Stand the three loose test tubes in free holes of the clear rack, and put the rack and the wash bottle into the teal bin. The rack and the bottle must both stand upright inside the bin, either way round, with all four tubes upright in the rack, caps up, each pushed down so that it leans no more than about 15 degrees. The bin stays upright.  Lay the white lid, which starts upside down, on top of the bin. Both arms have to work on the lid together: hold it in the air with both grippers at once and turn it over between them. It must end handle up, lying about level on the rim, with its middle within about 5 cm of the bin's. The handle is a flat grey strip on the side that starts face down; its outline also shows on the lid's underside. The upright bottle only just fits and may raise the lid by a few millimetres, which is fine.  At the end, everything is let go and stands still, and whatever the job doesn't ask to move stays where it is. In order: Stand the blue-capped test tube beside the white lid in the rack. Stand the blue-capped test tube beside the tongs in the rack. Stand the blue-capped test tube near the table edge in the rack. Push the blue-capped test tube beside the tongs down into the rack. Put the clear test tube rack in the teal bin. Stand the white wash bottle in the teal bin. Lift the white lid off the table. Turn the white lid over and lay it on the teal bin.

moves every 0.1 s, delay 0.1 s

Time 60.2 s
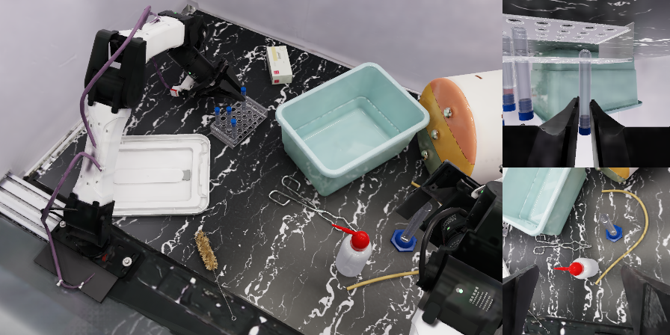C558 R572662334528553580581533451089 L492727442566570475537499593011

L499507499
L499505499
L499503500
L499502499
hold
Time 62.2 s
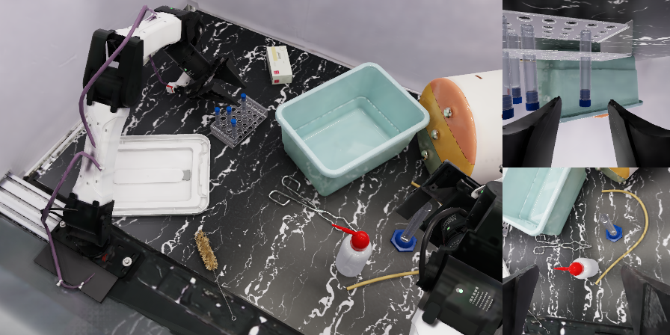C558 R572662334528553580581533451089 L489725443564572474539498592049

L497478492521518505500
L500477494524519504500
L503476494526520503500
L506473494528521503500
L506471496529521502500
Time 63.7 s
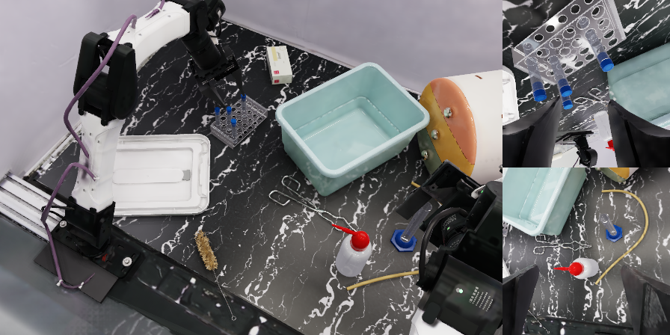C558 R572662334528553580581533451089 L487718436539592500587463532049

L507483504531520501500
L508483505531520501500
L509483506532520501500
L509484507532520501500
L509485507532520501500
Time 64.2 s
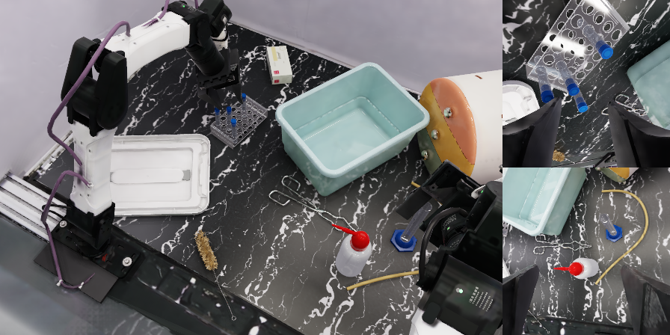C558 R572662334528553580581533451089 L486718432535592515593464501049

L510483509532520500500
L511483510532520500500
L511482510532520499500
L512482510532520499500
L512482510532520499500
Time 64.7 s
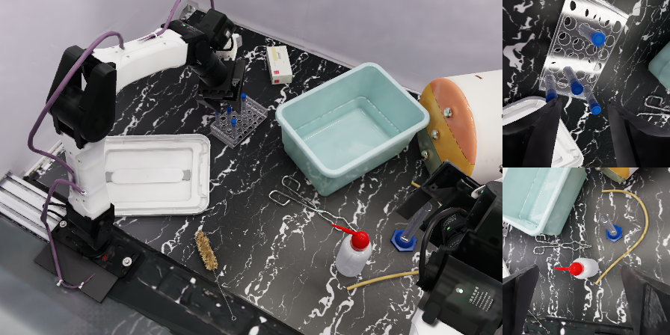C558 R572662334528553580581533451089 L486719430536589529591473470049

L512482511533520499500
L513482512533519499500
L513482512533519499500
L514480512533519498500
L515478513527514496500
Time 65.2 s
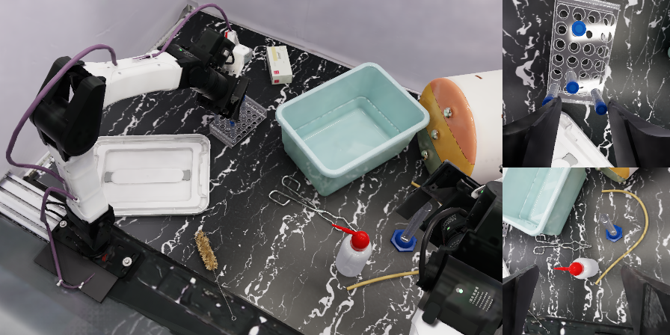C558 R572662334528553580581533451089 L486722427540582541582489443049

L515475515521509495500
L515473516516504494500
L514475513512502493500
L513477510510501494500
L512478509510501493500
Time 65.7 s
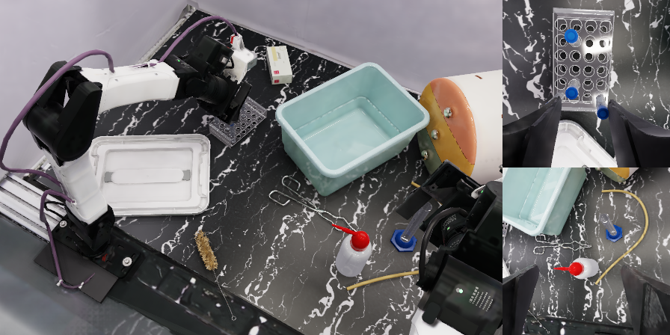C558 R572662334528553580581533451089 L486721429543577547576498435049

L511479508509501494500
L509484506507500495500
L505492504503500497500
L502500501
L500504500
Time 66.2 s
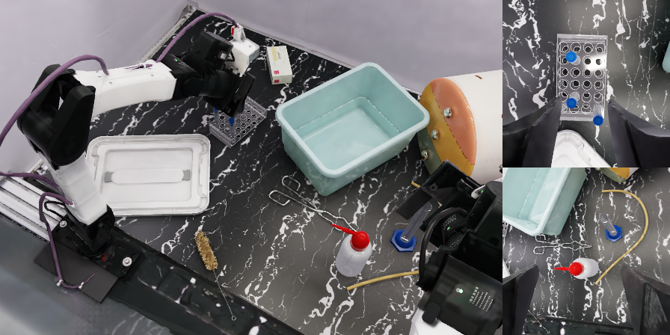C558 R572662334528553580581533451089 L489715431548570554575500434049

L499504499
L499504499
L499504499
L499504499
L499504499
L500504499
L500504499
L500504499
L499504499499500501540
L499503499499500501540
L500502499499500501531
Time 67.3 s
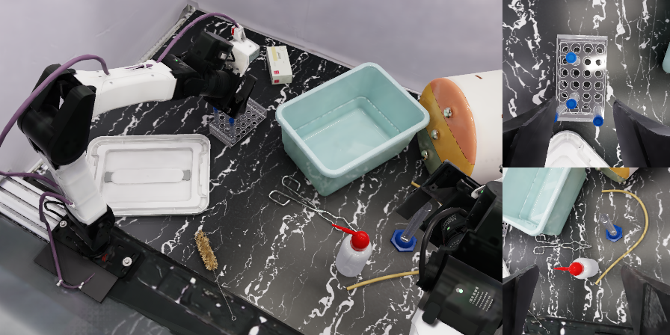C558 R572662334528553580581533451089 L489715431548570553575500434073

L499502499
hold
hold
hold
L496512503500501500500
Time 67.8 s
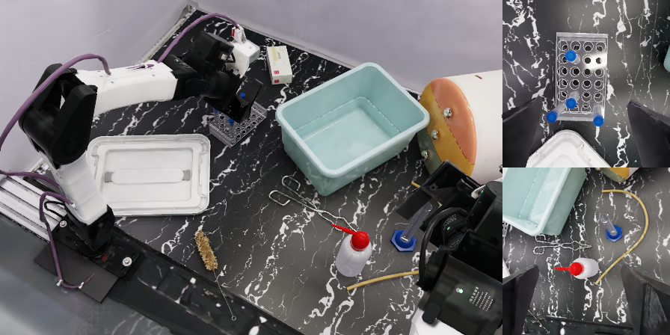C558 R572662334528553580581533451089 L489716431547571553575500434089

L493526507500502500500
L495537507501503499500
L497539509502502498500
L503525509504502497500
L507513509505502495500
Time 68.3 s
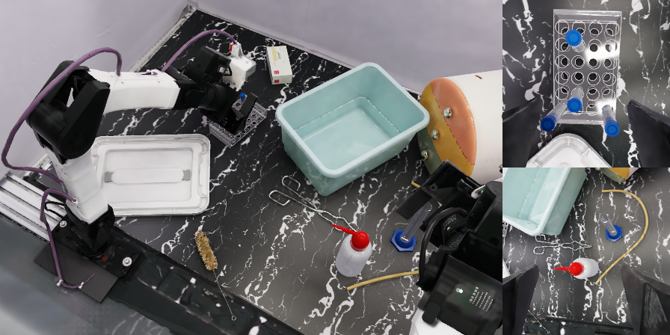C558 R572662334528553580581533451089 L486729430545574550575499434089

L507507510505502495500
L505509507504502496500
L503512505503502497500
L502511505503502498500
L502505505503501498500
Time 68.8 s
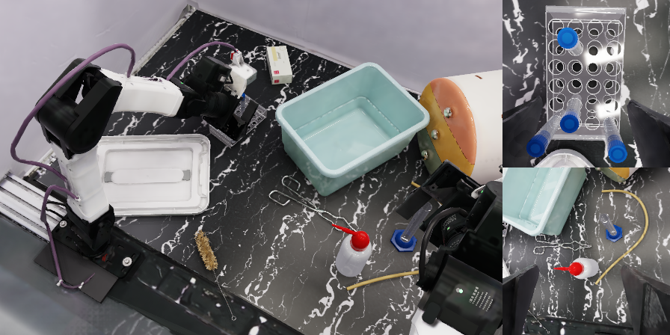C558 R572662334528553580581533451089 L487735431546573551574499433089

L502503506503501498500
L502503505503501498500
L501507504502501498500
L500510503
L500507503
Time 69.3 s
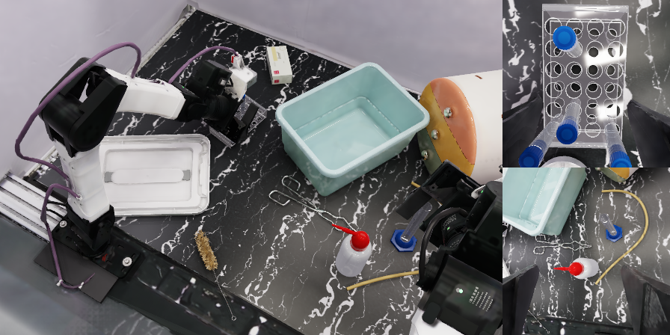C558 R572662334528553580581533451089 L487737431547572551574499433089

L501502504502501498500
L502498505503501498500
L502498505503501498500
L501498504503501498500
L501498504502501498500
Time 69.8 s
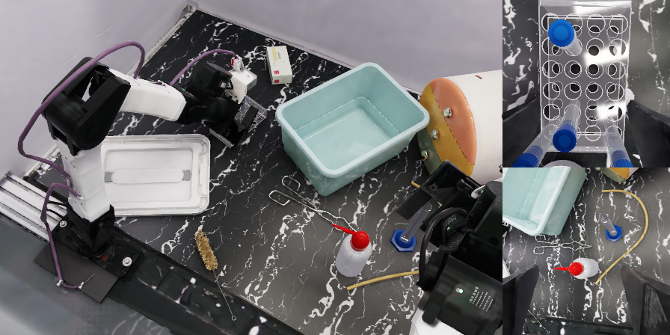C558 R572662334528553580581533451089 L487738431547572551574499433089

L500499503
L500499503
hold
hold
hold
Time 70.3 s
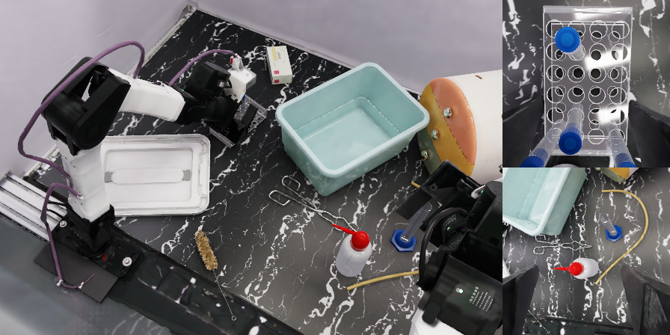C558 R572662334528553580581533451089 L488738432548570552574499433089

hold
R500500500500500500472 L499500499500500500460
R500500500500500500472 L499501499500500500460
R500500500500500500480 L499500500500500500460
L499500499500500500460
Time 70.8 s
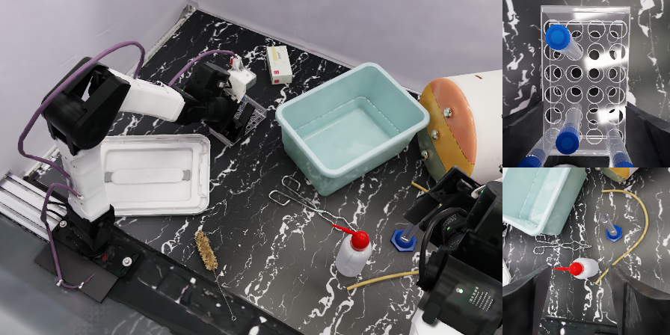C558 R572662334528553580581533451062 L488738432549570552573499432073

L499500499500500501460
L499500499500500501460
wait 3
R497508501499493498500 L499486499
R493516501498486496500 L499471499498500502490
R490520503497480493500 L497457496495502504490
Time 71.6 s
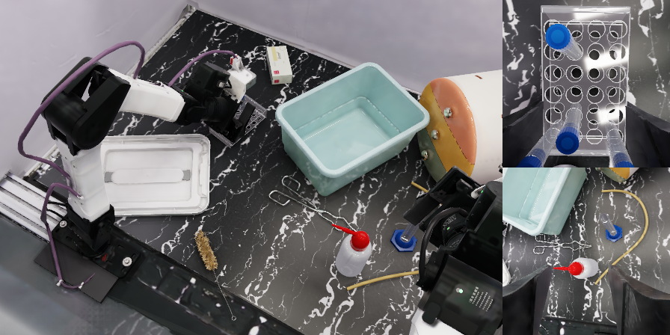C558 R571663334526553580582532452062 L487738432548571552573499432073

R488520504497476491500 L497444496493505506490
R489510505500480492500 L499448498495505504490
R490507504501481492500 L504449502497504502490
R491508503501482492500 L506454504497503501490
R491511503500482492500 L511451509498503500490
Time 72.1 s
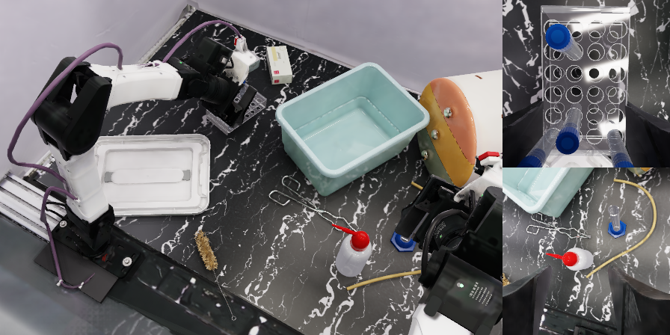C558 R568670335512556582592525469062 L487724432545577545571500430073

R492510502500485494500 L512458509
R492511502500485494500 L517463507500503499490
R492513502500485494500 L520470502498503500490
R492517502499483494500 L528466502499504500490
R493514501499486495500 L526468502500503499490
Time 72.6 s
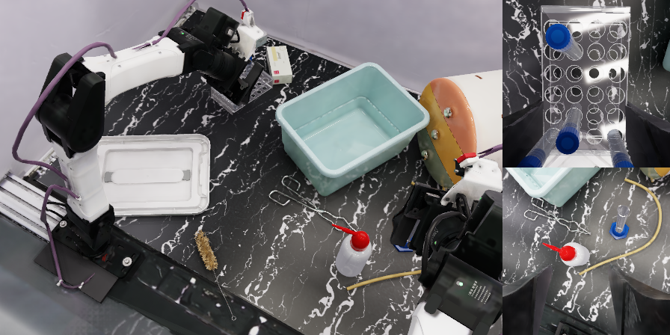C558 R566674335502557582597518485062 L492710437547576545570500428073

R492513502500485495500 L531468496501504498490
R491515502499483494500 L533471493501503498490
R489520502498481494500 L539470493501503498490
R490516502499484496500 L532474495501501498490
R490517501498485496500 L533478491501501497490
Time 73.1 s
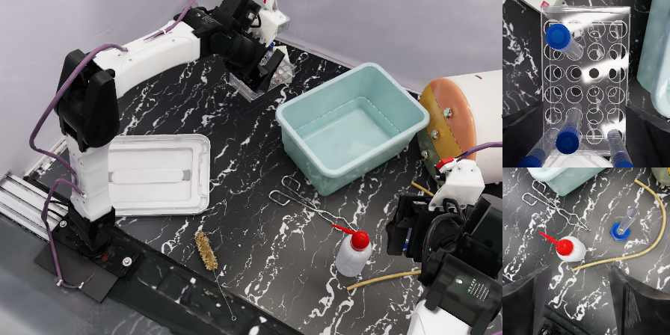C558 R564679335493558581599511501062 L504700436551574543564500423073

R489519502497484497500 L534482487501500498490
R487524502496482497500 L541481485502500497490
R488521501496484498500 L536482487502500497490
R487521500496484498500 L535485484501500497490
R486521500496483498500 L534487484501499497490
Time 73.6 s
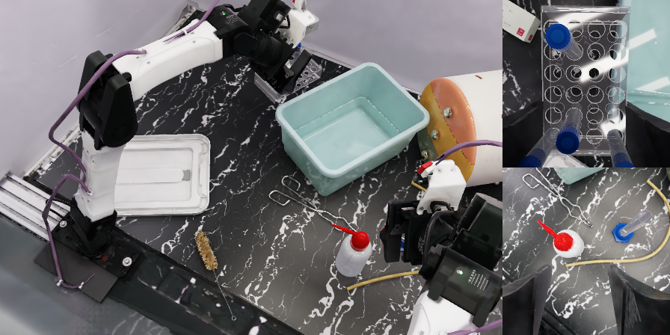C558 R562684336485561578599506515062 L517696431554573541560500420073

R484525499495481498500 L540487482501499497490
R485521498496484500500 L533489484501499497490
R485521497496484500500 L534491479501500497490
R484521497495484500500 L533492479501500497490
R482523497495482499500 L537491478502501496490
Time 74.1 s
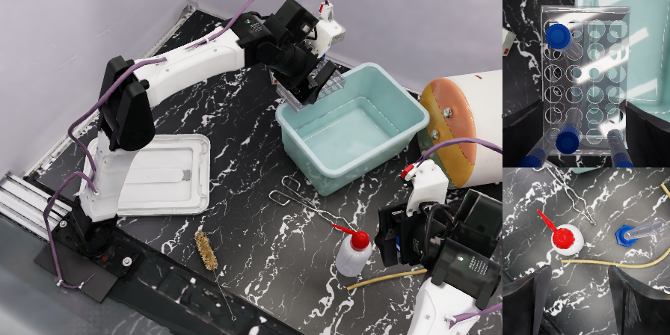C558 R560690337476565572595501530062 L529696425556573539557500418073

R483521496495484500500 L533491482502500496490
R485519495495486501500 L529493481501500497490
R486516495496488501500 L525491486501499497490
R486515495496488501500 L522490488501498496490
R486515494496489502500 L519491489501498496490
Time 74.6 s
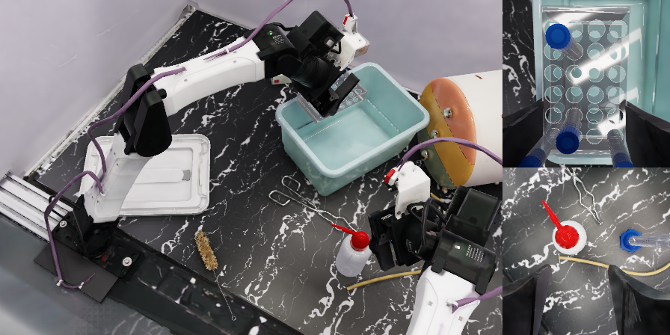C558 R558695338469568566590498543062 L540697418558573537553500415073

R487513494496490502500 L516492489501498497490
R487512493496492503500 L516491491501498497490
R487511493496492503500 L515490493501498496490
R487511493496493504500 L513490493501498496490
R487511493496493504500 L512490493501498497490
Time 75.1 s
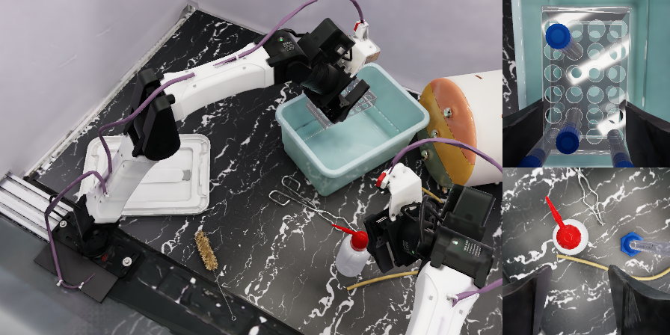C558 R557697338467570563587496550062 L544698415559573536552500415073

R487511493496493504500 L514489493501498496490
R487510493496494504500 L513490494501498496490
R487509493496495505500 L509491495501498497490
R488508493496496505500 L507490496501498497490
R488508493496496505500 L506489498501498497490
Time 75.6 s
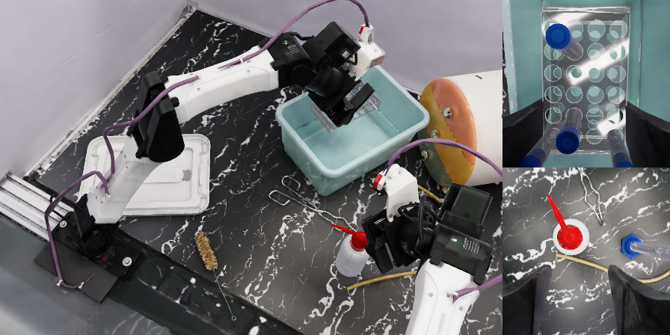C558 R557698338466571562585495553062 L546699413559572536552500414073

R489508493496496505500 L506489498501498497490
R489508492496496505500 L506489498501498497490
R490507493497497505500 L506490498501498497490
R493504495498498503500 L503494498
R495501497 L501498499
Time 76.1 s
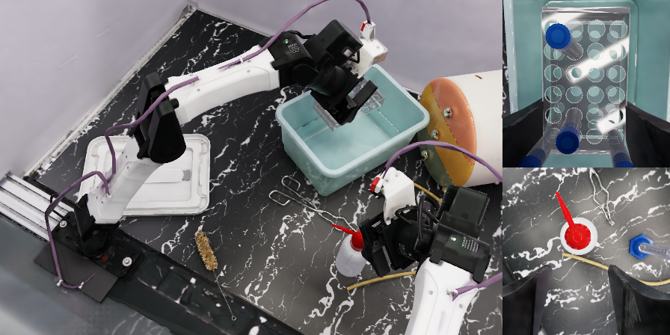C558 R555700337462571559584500555062 L548696413560571537553499415073

R498499499
hold
hold
hold
hold
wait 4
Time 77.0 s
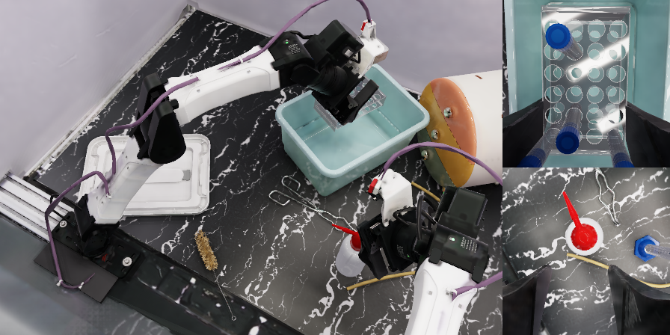C558 R554701336460571558583501556062 L548696413560570538554499416073

hold
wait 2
L505515502
L510529504501500499490
L511531505
L518531508502500495490
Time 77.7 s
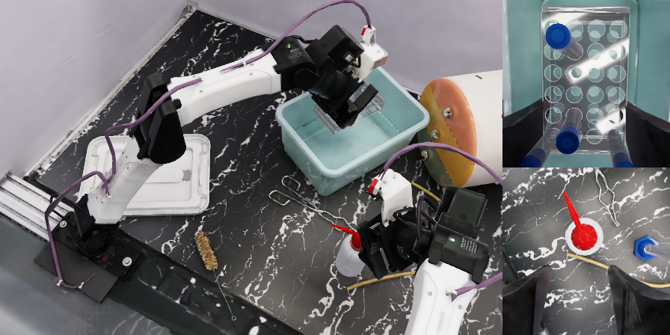C558 R554701336460571558583501556062 L548701413559572537554500416073

L526523512504500491490
L527516512505500490490
L524525510503500493490
L519533508502500495490
L514528507502500497490
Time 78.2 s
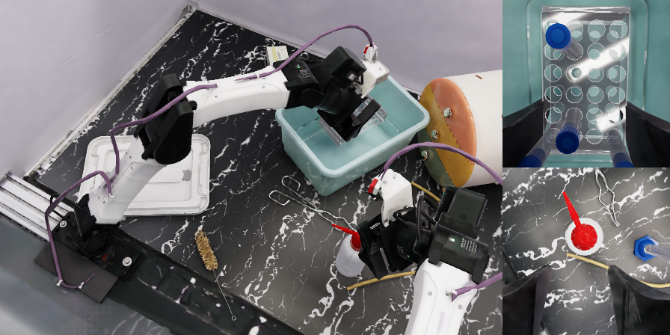C558 R554701336460571558583501556062 L553713415561570538554499416073

R498510506 L512532505501500498490
R496518510 L512530505501500498490
R495523513 L510528505501500498490
R496522513 L509527506
R499518514501503499500 L507523507501500499490
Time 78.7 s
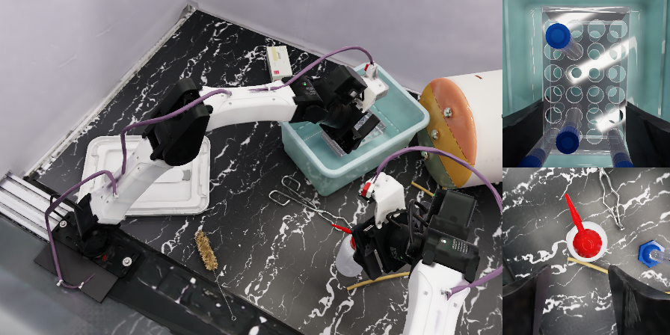C558 R552705338459571557582501557062 L556726416560571537554499416073

R499517513501503499500 L507517507
R500514511500503499500 L506513507
R501510510 L505509507
R501509509 L504508506
R500510507 L504509506
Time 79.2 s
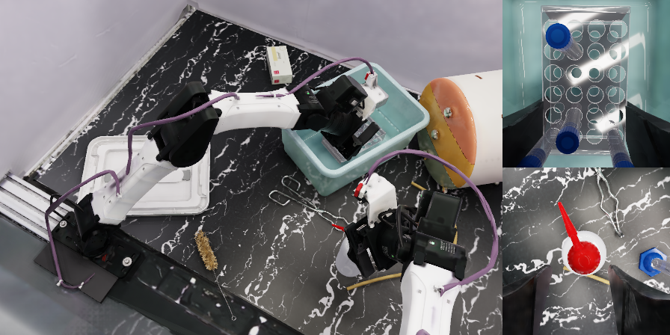C558 R551710341460570559582500557062 L557733416560571537554499416073

R499512506 L503510506
R498513506 L503511506
R499512506 L502510506
R500509505 L502507505
R501506504 L502504505
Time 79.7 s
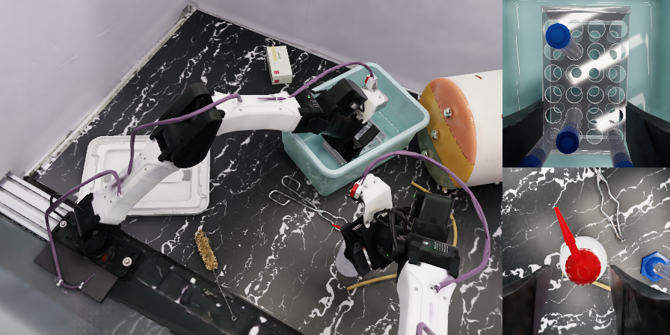C558 R550713342460571558582500557062 L558735417560571537554499416073

R501504503 L501503505
R501504502 L501502505
R500504501 L501503505
R500504501 L501502505
R500504501 L500502504
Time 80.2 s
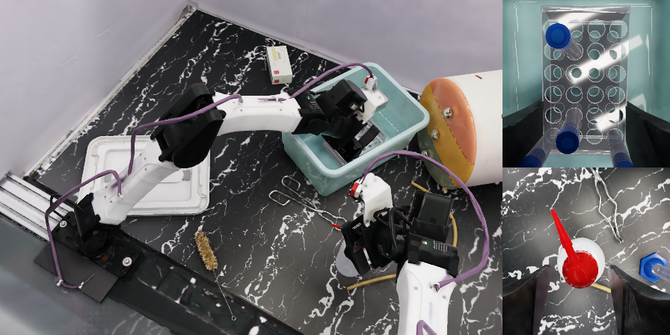C558 R550713343461570559583499556062 L558736417561570538554499416073

R501503500 L499501503
hold
hold
L501499499
L501499499
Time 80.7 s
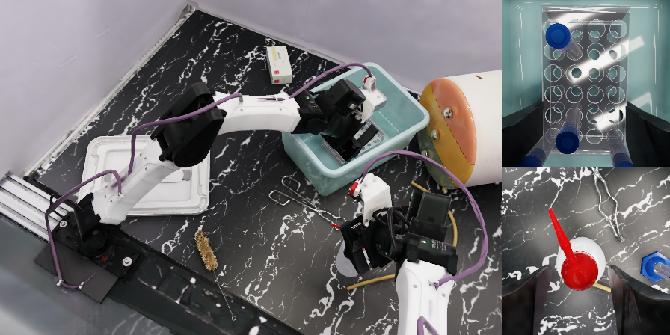C558 R550714343461571558583500555062 L558737418561570538554500416073

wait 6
R500500500500500500460 L501499499500500500514
R500500500500500500460 L501499499500500500513
R500500500500500500460 L501499499500500500513
R500500500500500500467
R500500500500500500467
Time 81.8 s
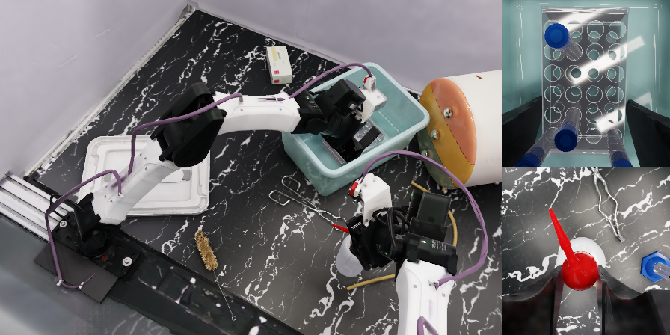C558 R550714343461571558583500555033 L558737418561570538554500416085

R500500500500500500467
hold
L500486496
L499474494499501501500
R500484500 L488459490498500504500
R499469500499500501490 L476448486497500506500
R498451501496502502490 L465442481496501509500
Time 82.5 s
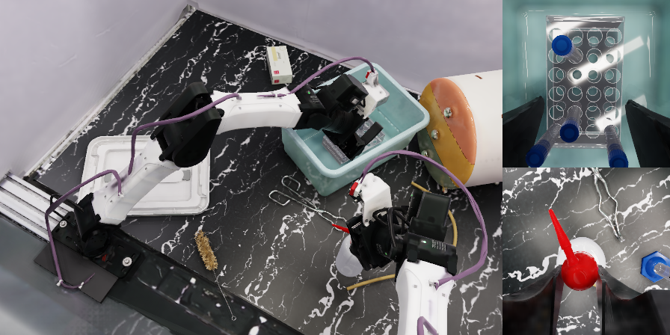C558 R550714343461572558583501555033 L557733418560571538554500416085

R498437503494504502490 L460431478496503509500
R497454500493504503490 L471439483498503505500
R495458505493504503490 L464441484497506507500
R494458511493504502490 L455448483496509511500
R495445527495504501490 L442450484495513515500
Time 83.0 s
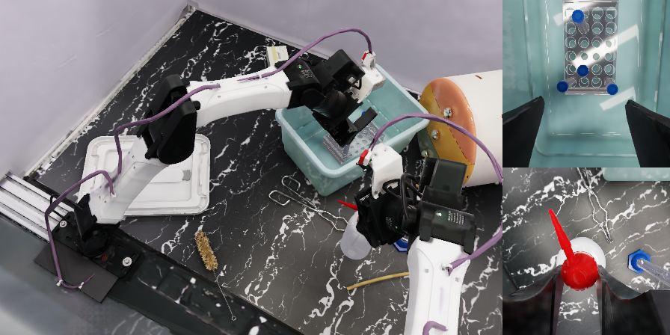C558 R550696347462572558585503552033 L548716414554577534552502414085

R496437537499504500490 L433445487495516515500
R497457523498504500490 L445454492497512511500
R496470519497504501490 L446463496497510509500
R495476517496504501490 L447476495497510510500
R495470526498504500490 L444483494496511511500
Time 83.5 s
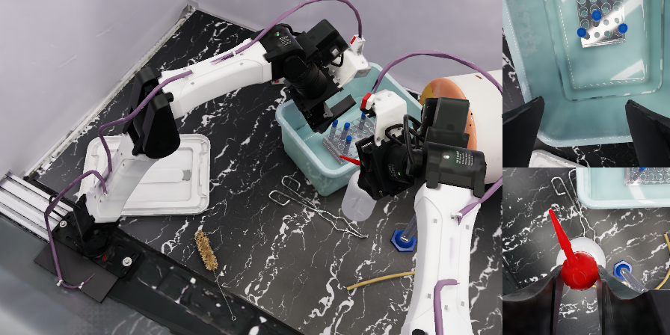C558 R550679359464573558586503550033 L534703412548584526541505409085

R496474522500503500490 L452488494497509510500
R496478523501503500490 L451492495497508509500
R495480526501503500490 L450495495497509509500
R494476536502503499490 L443498495496509511500
R495482529502503499490 L454495496497507508500
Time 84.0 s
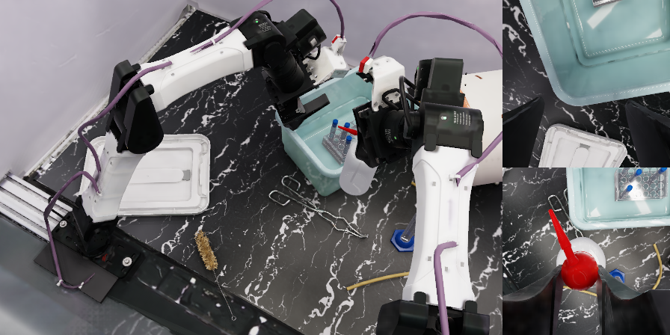C558 R548671371465573559588503548033 L519700413541589519531507405085

R494488529502502499490 L454497497497507507500
R494492529 L452501495497508508500
R491489540504501499490 L445505495496509510500
R493491531504501500490 L457501495497507507500
R492500529 L457502496497506507500
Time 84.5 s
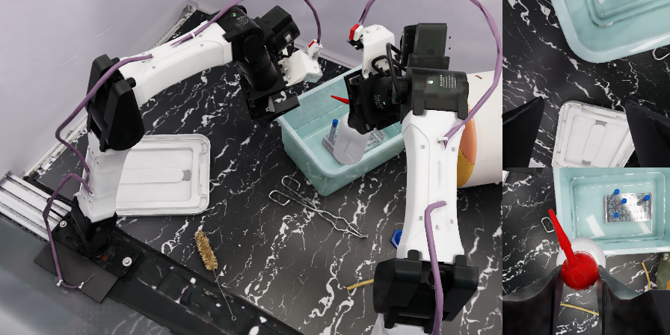C558 R546669385466572560588501547033 L504702415533593515523508403085

R492502531503502500490 L456505494496507507500
R490502542505502499490 L448510495496507508500
R491500535505501499490 L457505495496506506500
R495496523504501499490 L458505496497506506500
R499489510505501499490 L459507496497507506500
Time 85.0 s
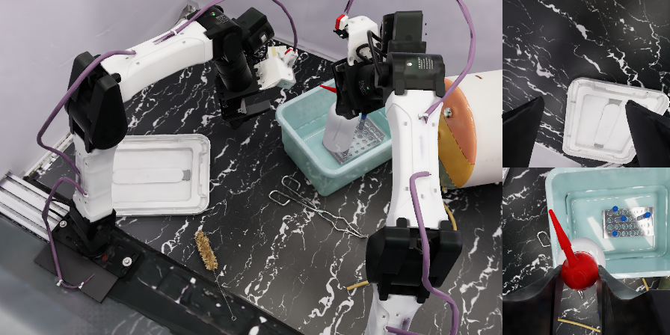C558 R542675396466574559588503547033 L490706416526596512518508402085

R500481505506501499490 L451513495497507508500
R499483503505501499490 L461509495497505505500
R499483503505501500490 L462508497498506505500
R499487502504501500490 L462509499499506504500
R499495500 L454514499498507506500
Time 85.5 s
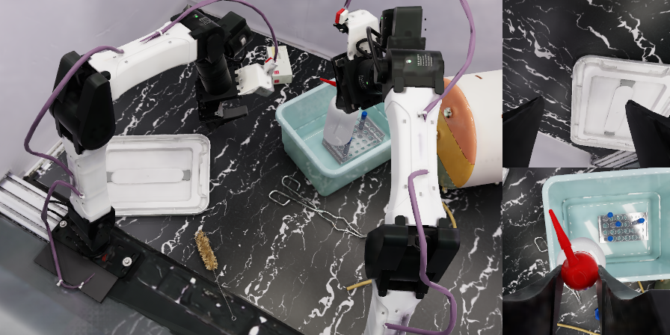C558 R543673398467572561589501546033 L478710417520598509512507401085

R499498499 L462510498498505505500
R499498499 L463510499499505505500
R498498499 L462512500500506506500
R499498499 L453516500499506507500
L462511499499505506500
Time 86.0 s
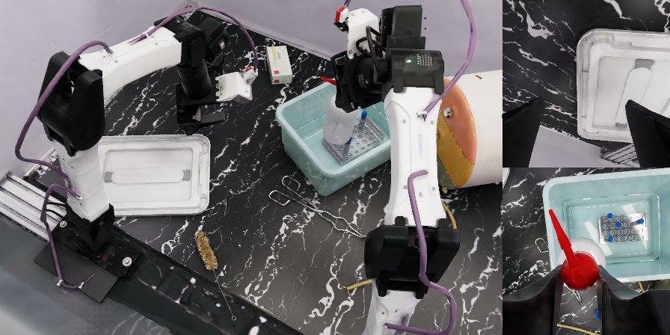C558 R542672398467571562589501546033 L464717419514599506506505400085

L463512497498503506500
L462513495498503506500
L456517492496501507500
L461512493497500506500
L467510492497501505500
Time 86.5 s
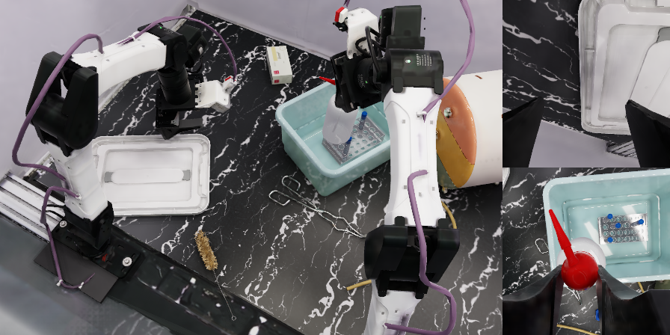C558 R542672398467571562589501546033 L451723421508600504505503400085

L472508491497502505500
L472508490497502505500
L473507490496501505500
L476506489496501504500
L479505489497501503500
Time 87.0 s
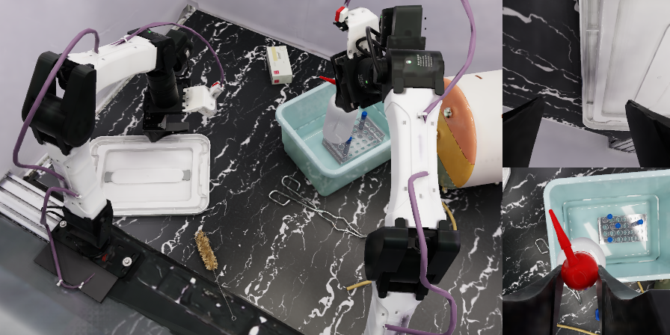C558 R542672398467571563589501546033 L444727422504600502504502400085

L481505487496501503500
L482504487496501503500
L482503488497500503500
L482504487496500504500
L484503486496500503500
